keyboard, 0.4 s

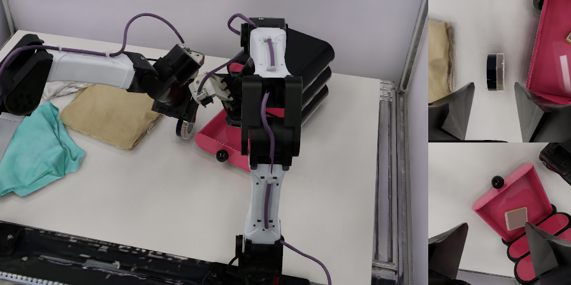R 54 870 976, -41 91 7, -34 -23 91, 84. L -77 966 1096, 27 73 63, 91 2 -41, 55. Camera 1048, 0 70 72, 100 0 0

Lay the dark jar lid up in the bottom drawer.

L> d2 f22 w2 x1
